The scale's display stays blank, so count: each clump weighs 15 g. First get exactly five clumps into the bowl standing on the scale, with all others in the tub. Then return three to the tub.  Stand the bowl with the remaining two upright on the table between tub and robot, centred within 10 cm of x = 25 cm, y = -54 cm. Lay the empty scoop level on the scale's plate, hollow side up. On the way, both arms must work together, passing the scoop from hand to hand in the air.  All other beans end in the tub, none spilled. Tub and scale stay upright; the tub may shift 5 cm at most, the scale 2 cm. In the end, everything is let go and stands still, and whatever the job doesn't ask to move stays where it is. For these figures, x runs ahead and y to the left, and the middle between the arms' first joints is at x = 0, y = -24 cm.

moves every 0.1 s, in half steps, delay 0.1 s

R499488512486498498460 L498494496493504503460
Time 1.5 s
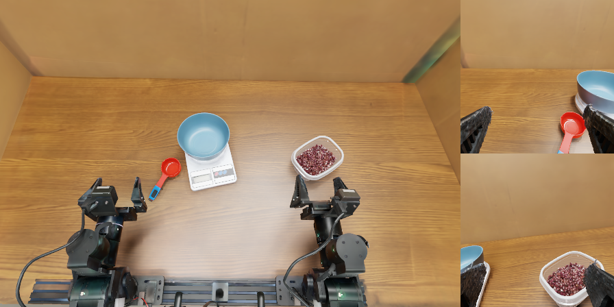C561 R559645311496498600599513504094 L434652311499508600600501501094

R498474523474498497460 L495490494483510506460
R494476543454496496460 L504498494474520510476
R489474556446492493474 L521498497472534511495
R484492563438490490485 L533516500467542514500
R479496566437486488500 L536522500467546514500
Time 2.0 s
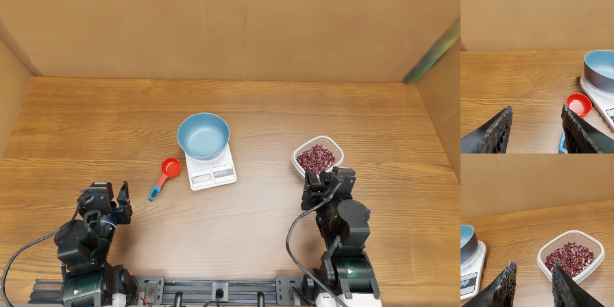C561 R559650318495535594599513501030 L430658310500529596600503499051

R480492570439486489500 L537520502467546514500
R482490573439488489500 L532518502469544515500
R483494575439488489500 L533518504469546515500
R484492577440488491500 L531520505472546516500
R487494575447488492500 L526520507472546516500
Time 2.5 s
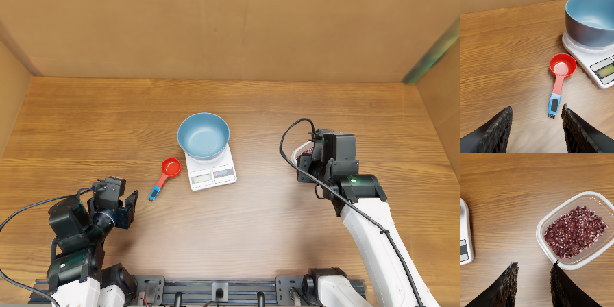C561 R556658329493583555600508500029 L435669308520559579597502474051

R490500571452490492500 L520522508472542516500
R489502561461490492500 L517514512478538515500
R490504558465490492500 L514506511486532511500
R493506550466490494500 L511508504493522508500
R496508551466492494500 L509516496495514504500
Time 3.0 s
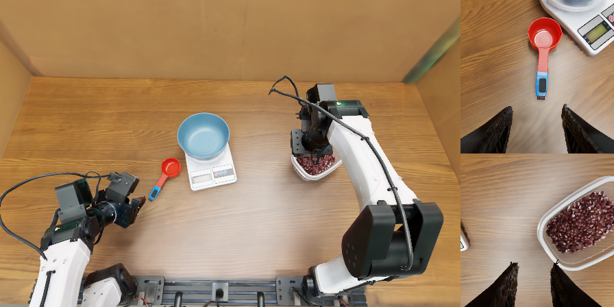C561 R555662338494599516600506502029 L437677307531577556589497455051

R500510547472494493500 L507510497502508504500
R505510542479494494500 L507508497501506502500
R509514522488496494500 L506504499
R512520510494498496500 L505500502
R511512504 L505498502
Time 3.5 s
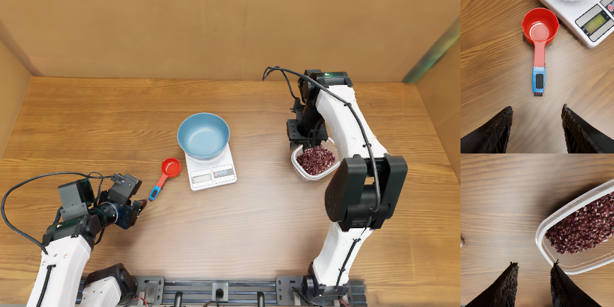C561 R555666343496600495600504502029 L438679307532578554588497452051

R506510504 L505498502
R507510501 L505498502
R507510501 L505500502
R507510501 L505498502
R507510501 L504500503
R505510502
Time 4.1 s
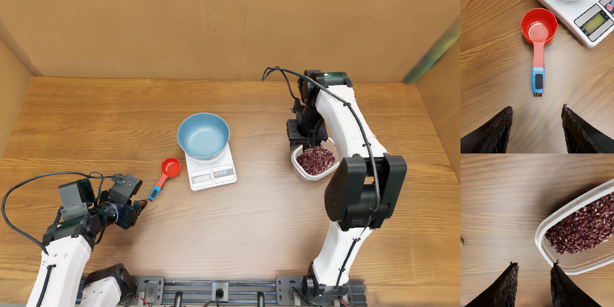C561 R555666343496600494600504502029 L438679307532578554588497452051

R505508502 L504498503
R505506502
R504502503
R504502503
R504502503
R504502503
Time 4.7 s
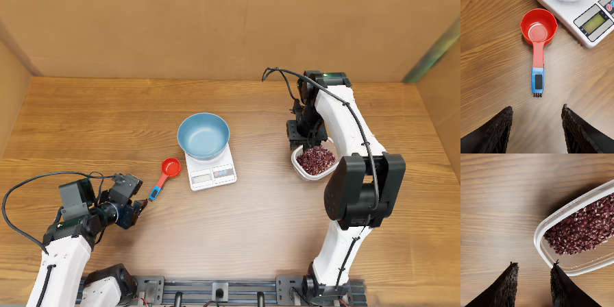C561 R556667343497600493600503503029 L438679307532578554587498451051

R504502503
R504502503
hold
hold
hold
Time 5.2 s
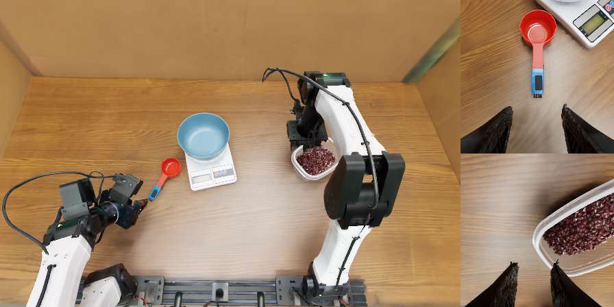C561 R556668343497600493600503503029 L438679307532578554587498451051

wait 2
R517508498500504500500
R533518495497510499500
R551530491496516500500
R558538483494518501500
R548536484494516501500
R534528483494512501500
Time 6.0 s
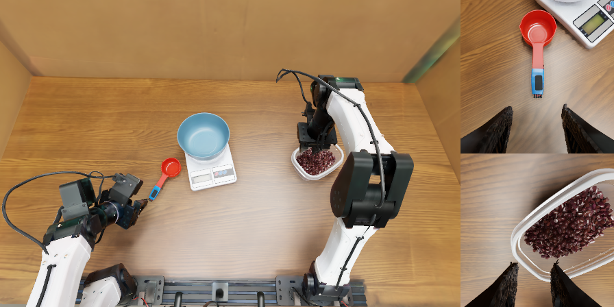C561 R565671343497600492600503494029 L438679307532578554587498451051

R514518491
R503512492
R497510495
R497508495
R497508495
R497508495
R497508495
R497508495
R497508495
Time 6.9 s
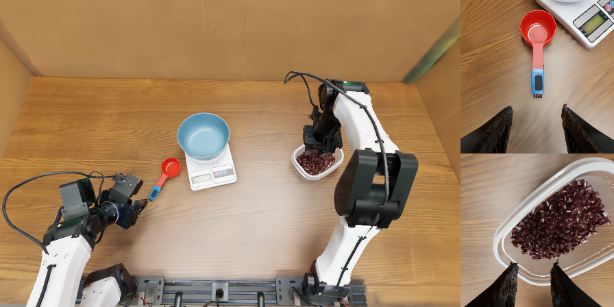C561 R568674342497600491600503490029 L438679307532578554587498451051

R497506495
R498502496
hold
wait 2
R510506506504516498500
R521514512508532498500
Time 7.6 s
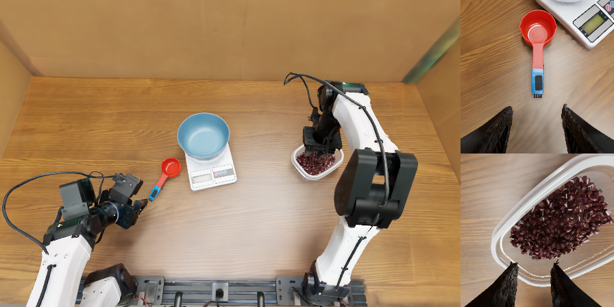C561 R568675341496599491599503490029 L438679307532578554587498451051

R540524518512560497500
R554530520514580497500
R554532520515584499500
R548532517513580500500
R527536509510558502500
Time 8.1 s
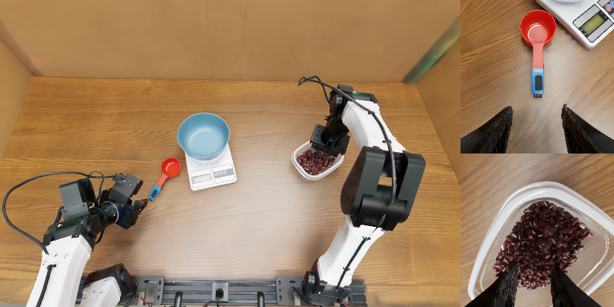C561 R578681346498600503589503454029 L438679307532578554587498451051

R512540503507538501500
R501538497504520500500
R500532496503512501500
R500516496503506501500
R500508496
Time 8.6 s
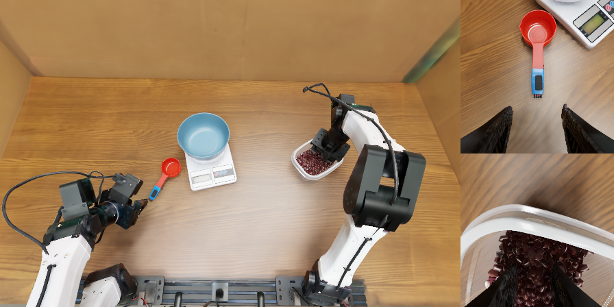C561 R581689347499600509578506438029 L438679307532578554587498451051

R499504494498504501495
R500500496498504501495
R500500496500502500494
R502500495500502500494
R502500495499502498494
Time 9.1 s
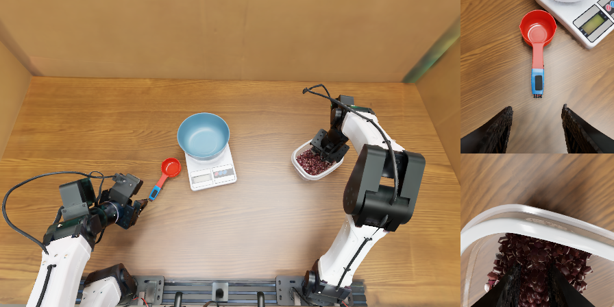C561 R580690347498600509578507438022 L438679307532578554587498451051

R502500495499502498494
R504500494499502498494
R504500494499502498494
R502500495499502498495
R502498495499502498495
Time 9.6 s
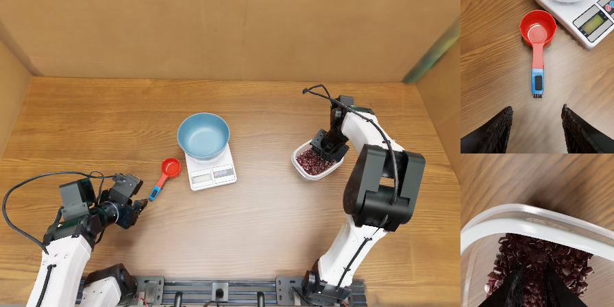C561 R580690347498600509578507438016 L438679307532578554587498451051

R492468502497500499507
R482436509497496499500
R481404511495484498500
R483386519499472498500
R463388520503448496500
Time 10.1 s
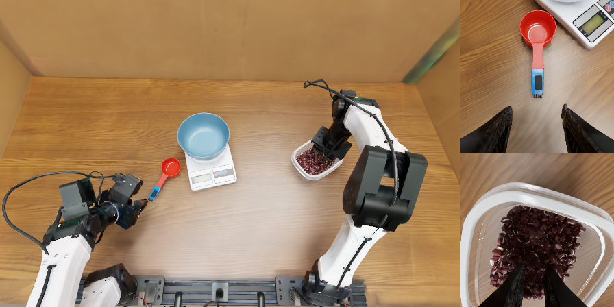C561 R579681345497600501579504439015 L438679307532578554587498451051

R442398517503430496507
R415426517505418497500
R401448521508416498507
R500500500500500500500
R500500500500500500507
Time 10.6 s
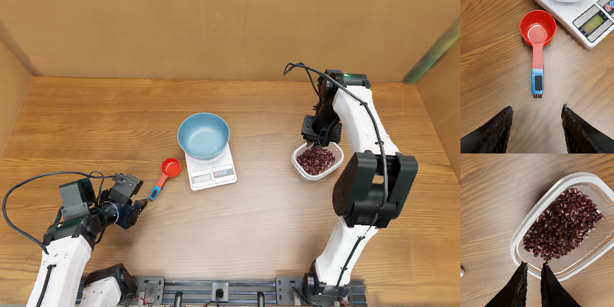C561 R565668346497600498597503474010 L438679307532578554587498451051

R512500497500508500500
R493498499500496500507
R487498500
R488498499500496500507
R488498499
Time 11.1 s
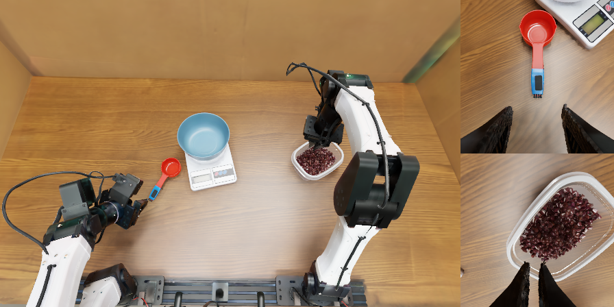C561 R568668346497600498595502470006 L438679307532578554587498451051

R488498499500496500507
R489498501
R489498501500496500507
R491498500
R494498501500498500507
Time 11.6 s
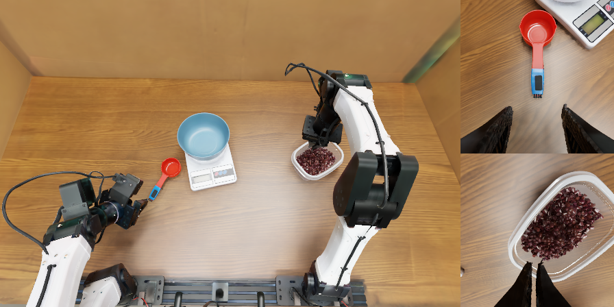C561 R567668346497600498596502471002 L438679307532578554587498451051

R496498500
R496498500
R496498500
R498498501
R504498500500502500500
R509498500
R507498501
R504498500
R504498500
R504498500
R504498500
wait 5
R517508494498496501528
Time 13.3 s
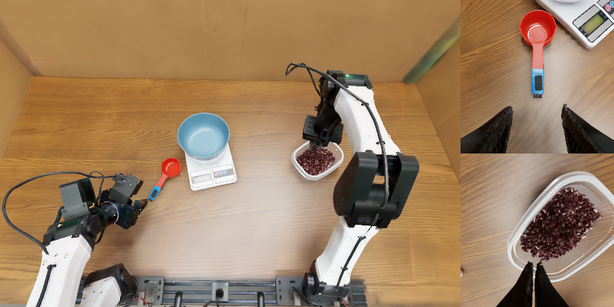C561 R568668346497600498596502471000 L438679307532578554587498451051

R534518483494494501528
R551530468490490503514
R559540460488486503500
R548534466490486503500
R534524474493486503500
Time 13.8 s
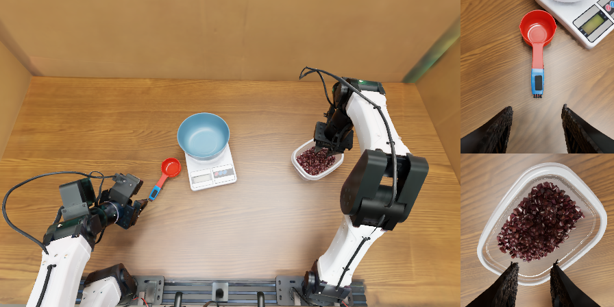C561 R577672341496600493596502473028 L438679307532578554587498451051

R514516487496488502500
R503512492498492501500
R497510495
R497508495
R498506496
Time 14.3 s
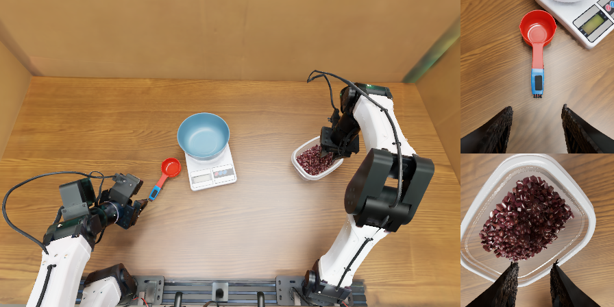C561 R580674340495599491597503477028 L438679307532578554587498451051

R498506496
R498506496
R498506496
R498506496
R498506496
R498506496
R498504496
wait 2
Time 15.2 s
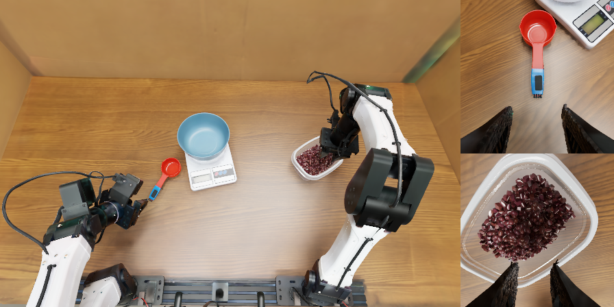C561 R580675339495599491597503478028 L438679307532578554587498450051

hold
R481514502499506498500
R465526506501512497500
R462540505501518497500
R464546504501520497500
R486542498502520499500
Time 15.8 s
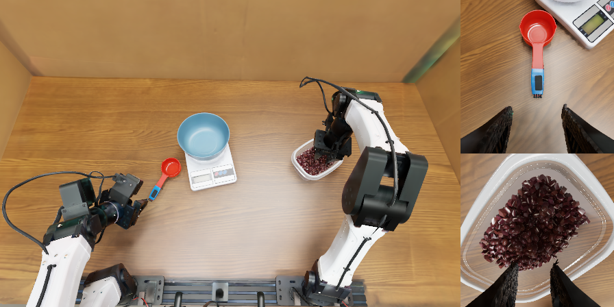C561 R577680340496600492597502474028 L438679307532578554587498450051

R505538496502518499500
R506532495502514499500
R503526496502508499500
R502516495500506500500
R502510490498506501500
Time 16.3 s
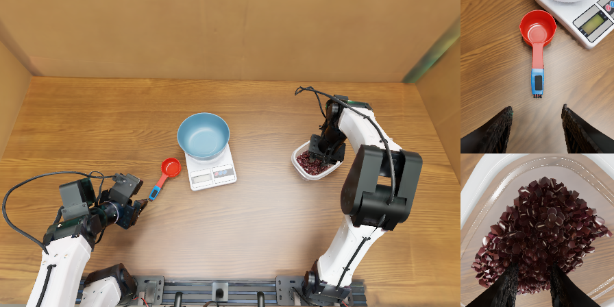C561 R576687341496600496595502468028 L438679307532578554587498450051

R502504490498506501495
R501502493498506501495
R502500495498506501494
R502498499500504500494
R502498499500504500494
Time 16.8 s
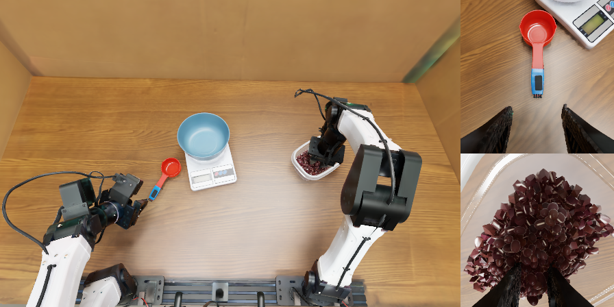C561 R576688340496600495595502468021 L438679307532578554587498450051

R502498499500504500494
R502498499500504500494
R502498499500504500495
R502498499500504500495
R503462510500504500507
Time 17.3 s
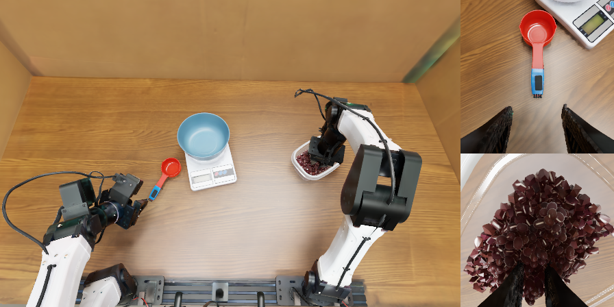C561 R576688340496600495595502467017 L438679307532578554587498450051

R505428520502502499500
R492394533506490499500
R476380538511478499500
R440400536511462499500
R406420545515446499500
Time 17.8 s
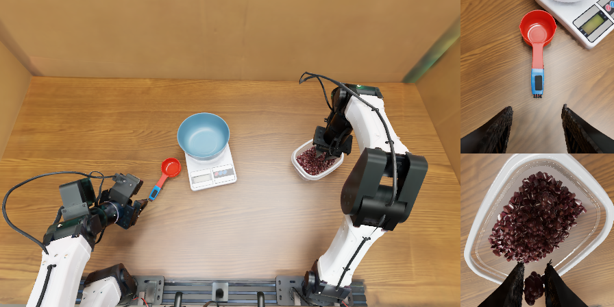C561 R575673341496600491595501469017 L438679307532578554587498450051

R396448546518444500500
R404464544520450499500
R432476533516462501500
R450478529516470501500
R479492512507484501500
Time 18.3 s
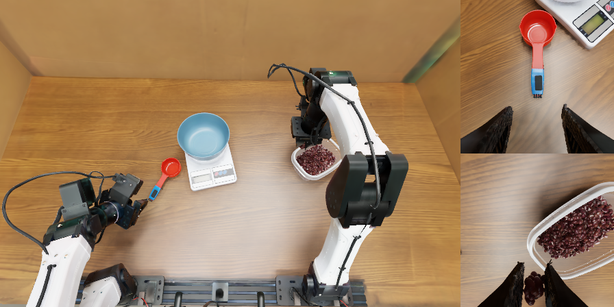C561 R558667346498600497600502497017 L438679307532578554587498450051

R500504496498492501500
R501504493
R497504495
hold
hold
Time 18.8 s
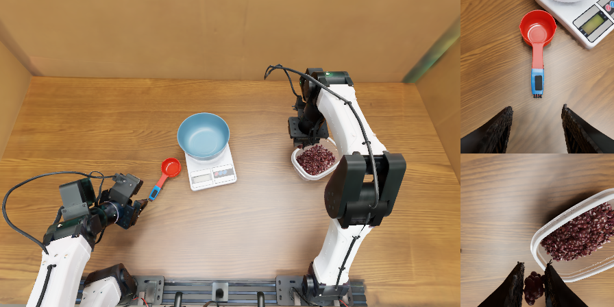C561 R557667346498600497600502500017 L438679307532578554587498450051

hold
hold
hold
R470486508503490501500
R443472519507482501500
R406468530512474501500
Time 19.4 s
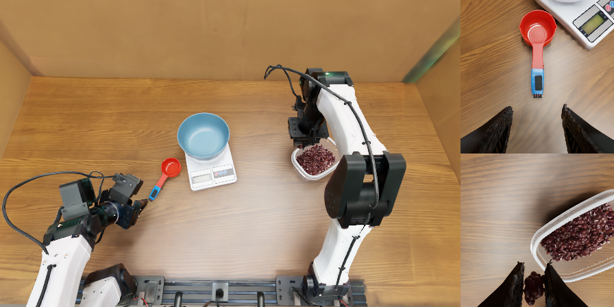C561 R556667346498600497600502503017 L438679307532578554587498450051

R377470540514466502500
R357476540518464505500
R350480544522464505500
R345478542526466507500
R344474545529466508500
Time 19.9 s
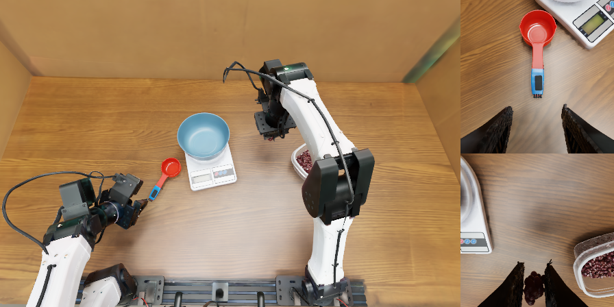C561 R531663352496600505596503527017 L438679307532578554587498450051

R344474540528468513500
R346474539531470514500
R345474537533472517500
R343474534533474517500
R357512522525476515500
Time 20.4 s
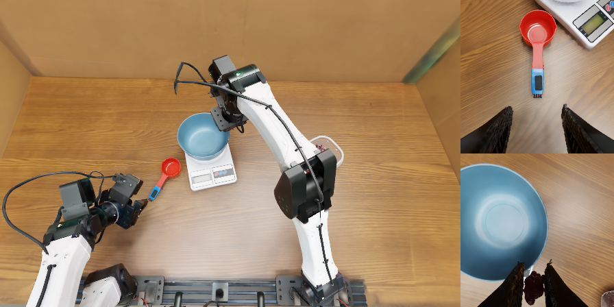C561 R499660360485596523588502548017 L438679307532578554587498450051

R373552513517480512500
R404584504510484506500
R429606496504488503500
R454604491501492502500
R467590492501494502500
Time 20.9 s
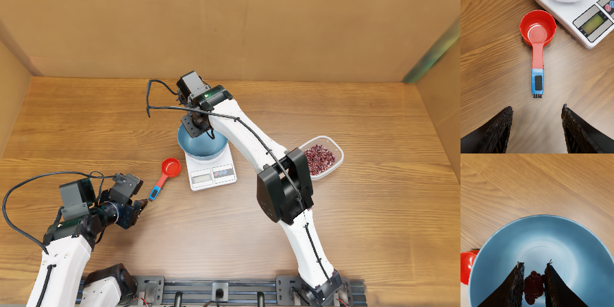C561 R477671364473590533580502559017 L438679307532578554587498450051

R490566498501498502500
R505548506501502502500
R506528504500502500514
R501512502500502500514
R498502505501502502508
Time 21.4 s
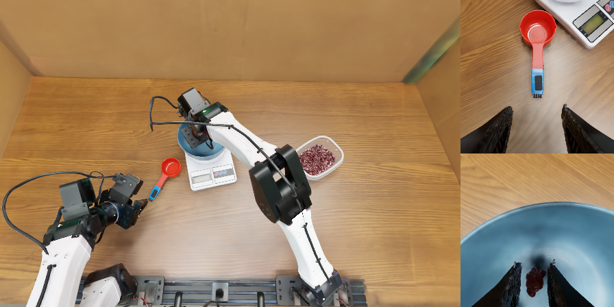C561 R476682363472590533580502560026 L438679307532578554587498450051

R498502505
R498502505
R498502505
R497424508508502507500
R494344512518502514500
R499302507520502515500
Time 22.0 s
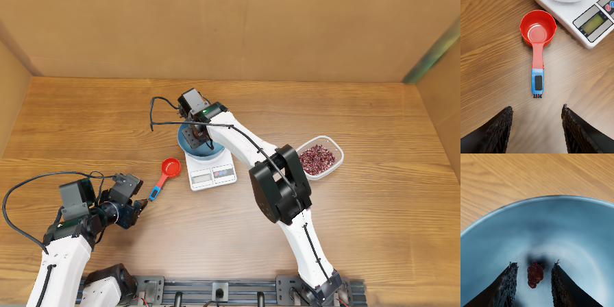C561 R477682362474591531580502560030 L438679307532578554587498450051

R503272507525502519500
R545304496514508511500
R584352486501514502500
R622430476485522492500
R636480474476524487500
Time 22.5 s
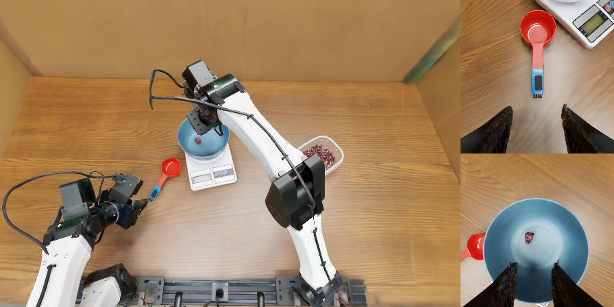C561 R487657358477593529583502556030 L438679307532578554587498450051

R641492470475526485500
R640492468476528487500
R639482470480530492500
R639474470484532494500
R643474470487536495500
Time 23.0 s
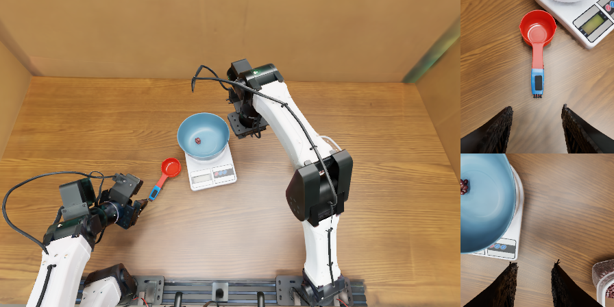C561 R518661352494599508593503537030 L438679307532578554587498450051

R643476470488536497500
R641482470490538498500
R638486469493540499500
R625496473496536500500
R614506478500534500500
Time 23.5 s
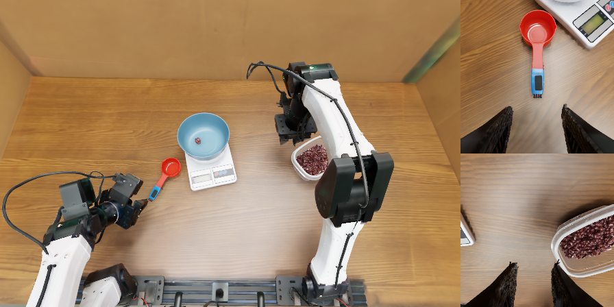C561 R550663346498600496600502510030 L438679307532578554587498450051

R588540480494528501500
R568568480487522500500
R543554484487514502500
R529542491492510502500
R514524497496506500500
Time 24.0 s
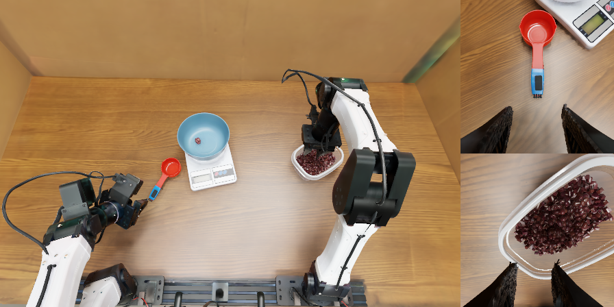C561 R568673341496599488600502491030 L438679307532578554587498450051

R507510501
R501506502
R499506503
R501506502
R501506502
R501506502
R501506502
R501506502
R501506502
R501504502
hold
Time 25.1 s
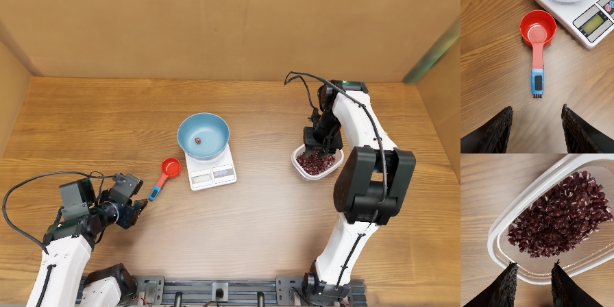C561 R569675341496599486599502490030 L438679307532578554587498450051

hold
hold
R515506513506514499500
R529512524513526498500
R551524537521544497500
R564530545525558497500
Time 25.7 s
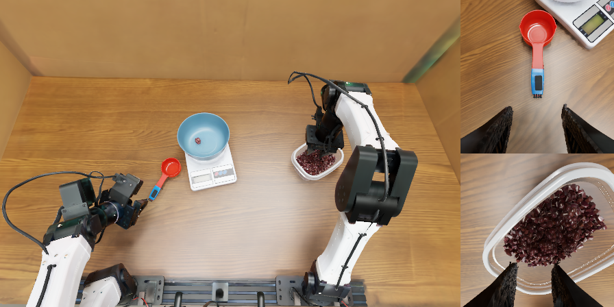C561 R572677344497600493599502483030 L438679307532578554587498450051

R561532539525558497500
R553532532521554498500
R528536516513536500500
R512536506507522501500
R500536496503510501500
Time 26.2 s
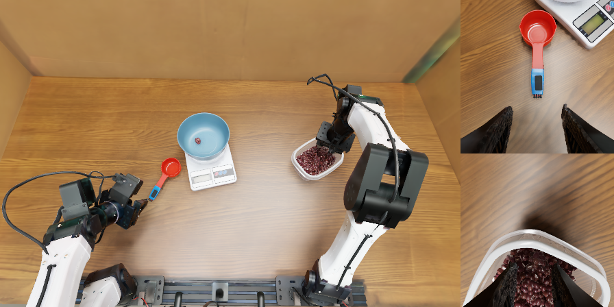C561 R584684352500599511589505455030 L438679307532578554587498450051

R498530496503506501500
R498518496
R499506498
R499502498500502500495
R499502498500502500495
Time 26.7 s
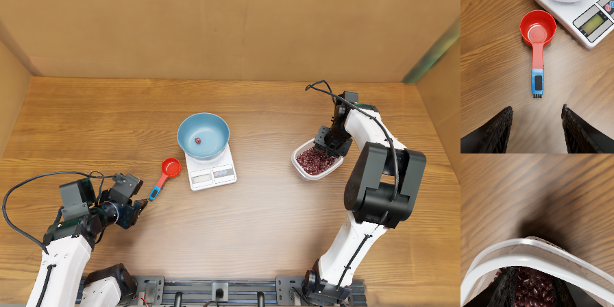C561 R584689352500599513588506452029 L438679307532578554587498450051

R498502496500502500494
R499502498500502500494
R498500496500502500494
R498500496500502500494
R498500496500502500494
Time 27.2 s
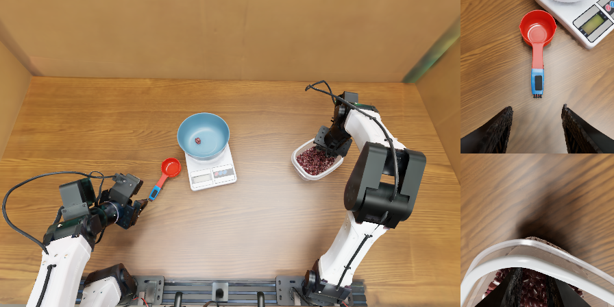C561 R584689352500599513587506452019 L438679307532578554587498450051

R498500496500500500494
R498500496498500501495
R498498496498500501495
R487466502496498502507
R474436506494494501500
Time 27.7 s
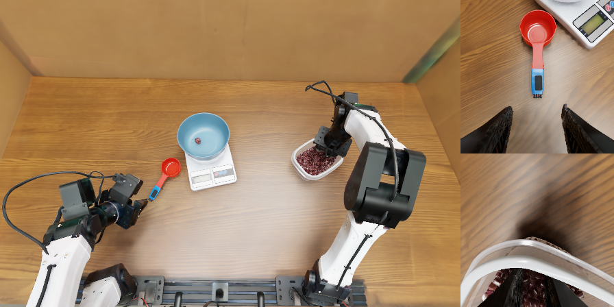C561 R584689351500599512587506452017 L438679307532578554587498450051

R472404507494486501500
R473388513497480499500
R450392507497464499500
R429400505497448499500
R403426507500438500500
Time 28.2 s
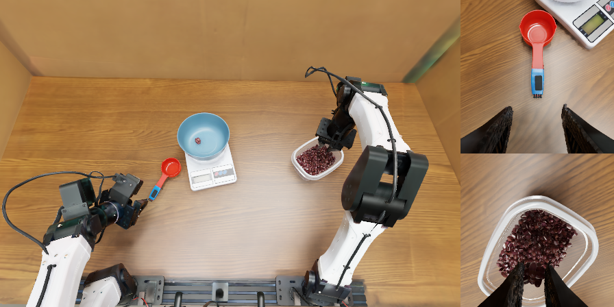C561 R578673347497600499591502459017 L438679307532578554587498450051

R393448512504434500500
R402466508504442500500
R414468506504450500500
R439468507507462501500
R455472508507472501500
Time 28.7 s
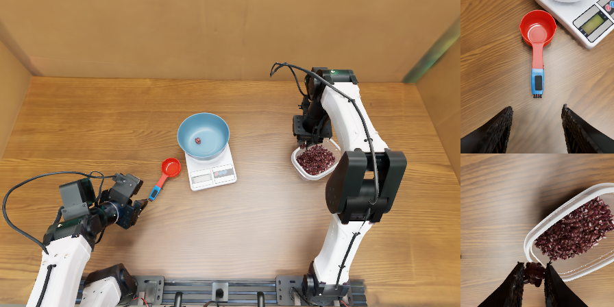C561 R559667347497600495600502494017 L438679307532578554587498450051

R483488502503484501500
R502500495500494500500
R505500496
R501498493
R500492500
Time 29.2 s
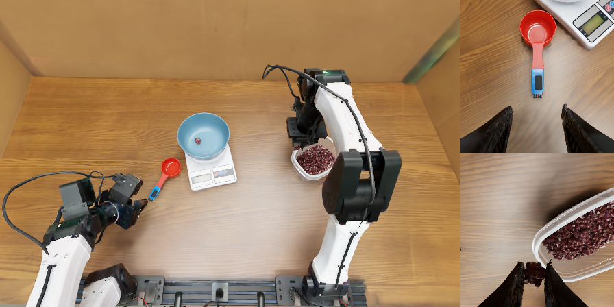C561 R556668346498600494600502501017 L438679307532578554587498450051

R500492500
R500492500
R500492500
R500492500
R500492500
R500492500
R500492500
R500492500
R500492500
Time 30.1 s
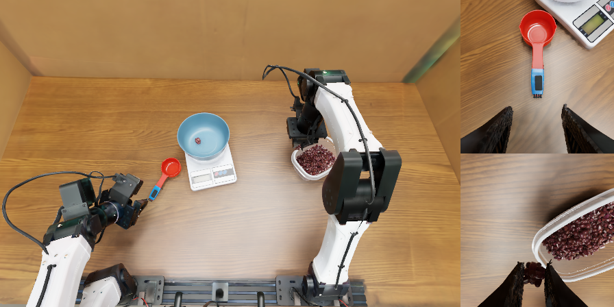C561 R556668346498600494600503502017 L438679307532578554587498450051

R500492500
R500492500
R500492500
R500492500
R500492500
R500492500
R500492500
R500494500
R500494500
R500496500
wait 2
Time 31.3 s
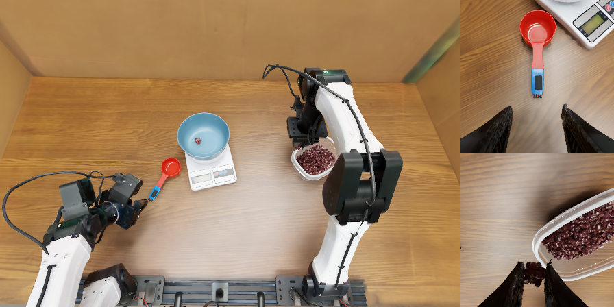C561 R556667346498600494600503502017 L438679307532578554587498450051

hold
R470484512504490500500
R441470524509482500500
R402466545519472502500
R370476557521466503500
R352492552520464504500
R344504554519464506500
R341512553520466508500
